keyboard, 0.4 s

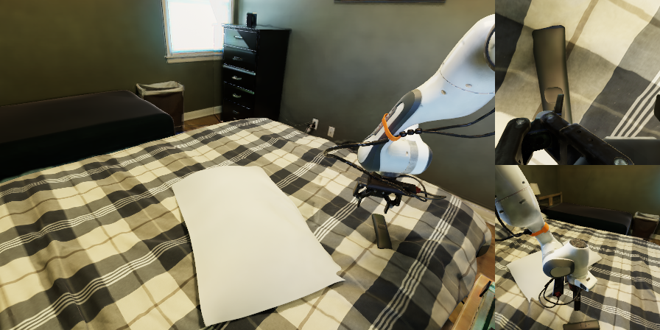R 484 591 712, 1 100 -1, -94 2 34, 88. Camera 747, 3 51 86, 100 -6 0

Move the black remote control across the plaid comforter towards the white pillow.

> d29 r1 s2
